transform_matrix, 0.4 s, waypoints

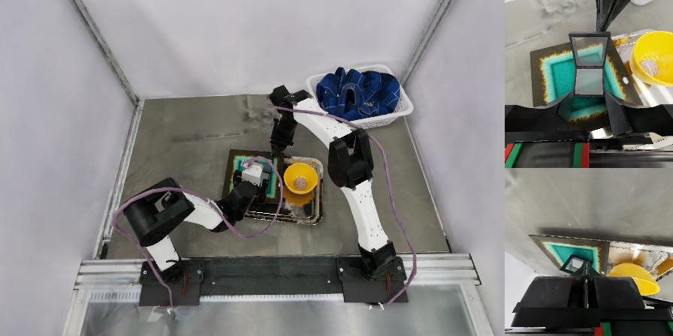R 399 -31 72, 5 26 -96, -24 -93 -27, 0. L 288 41 37, 85 -33 -41, -37 -93 -1, 67. Camera -167 7 938, 50 4 -86, -1 -100 -5
right matrix: 0.969 -0.243 0.053 0.399 -0.248 -0.933 0.261 -0.031 -0.014 -0.266 -0.964 0.072; gripper: 0.000
left matrix: 0.377 -0.366 0.851 0.288 -0.158 -0.930 -0.331 0.041 0.913 -0.010 -0.408 0.037; gripper: 0.067

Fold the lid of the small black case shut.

right matrix: 0.970 -0.235 0.062 0.404 -0.243 -0.922 0.300 -0.021 -0.013 -0.306 -0.952 0.076
left matrix: 0.376 -0.368 0.851 0.288 -0.158 -0.930 -0.332 0.041 0.913 -0.010 -0.407 0.037; gripper: 0.057
